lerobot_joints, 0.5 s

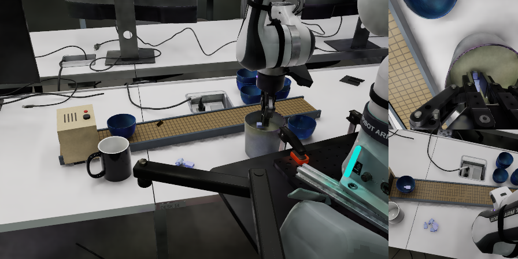R joints 0 37 2 -145 12 183 -76, 415 -6 93, 1 0 -100, -91 41 -1, 16. Camera -384 528 667, 79 -30 -54, -36 -93 0
{"j1.pos": 0.1, "j2.pos": 37.1, "j3.pos": 1.6, "j4.pos": -144.8, "j5.pos": 12.0, "j6.pos": 182.8, "j7.pos": -75.7, "grip.pos": 18}

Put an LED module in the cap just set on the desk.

{"j1.pos": -7.2, "j2.pos": 25.7, "j3.pos": 0.0, "j4.pos": -148.5, "j5.pos": 6.7, "j6.pos": 174.1, "j7.pos": -86.4, "grip.pos": 0}
